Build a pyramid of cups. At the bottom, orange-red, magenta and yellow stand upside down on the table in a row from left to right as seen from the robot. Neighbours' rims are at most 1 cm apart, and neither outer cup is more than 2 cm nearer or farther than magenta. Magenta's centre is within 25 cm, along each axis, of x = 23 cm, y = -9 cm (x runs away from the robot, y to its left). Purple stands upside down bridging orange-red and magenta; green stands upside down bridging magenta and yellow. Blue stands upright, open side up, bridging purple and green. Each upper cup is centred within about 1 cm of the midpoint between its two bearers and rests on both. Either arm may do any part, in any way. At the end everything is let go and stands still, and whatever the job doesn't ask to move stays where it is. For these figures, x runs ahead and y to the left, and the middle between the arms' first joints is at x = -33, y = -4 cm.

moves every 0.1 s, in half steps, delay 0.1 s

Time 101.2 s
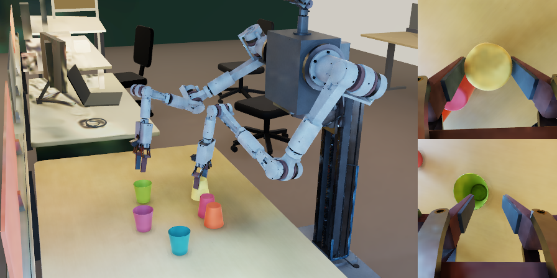C520 R432705724489597478444512582042e489658807 L494715706485599507542500591060e562668642

L503514497e521514518
L503506499e521514525
L503502503
hold
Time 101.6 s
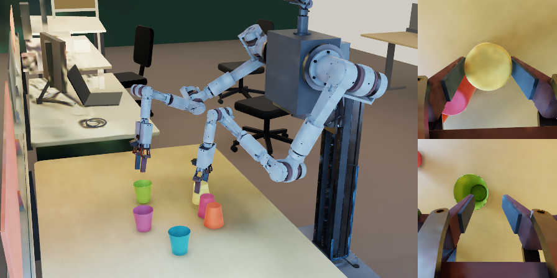C520 R432705724489597479444512582042e490659805 L494718704485599507542500591060e565670643

hold
hold
R501506498 L500504500
R499512497 L500508500
R498524495 L501516498499502502490
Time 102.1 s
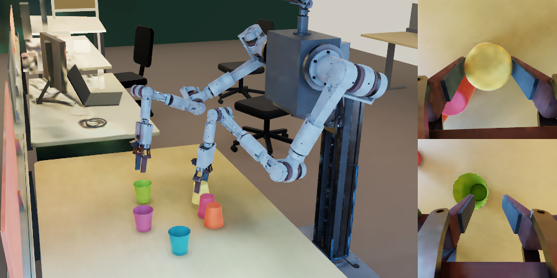C520 R432705724490597479444512582042e490659805 L494718705485599507542500591060e566671644

R497534490 L499522496501502503490
R499540491500500500494 L500520494e524516509
R497540490500500500494 L502516494e524514515
R498534493501500498487 L504510501
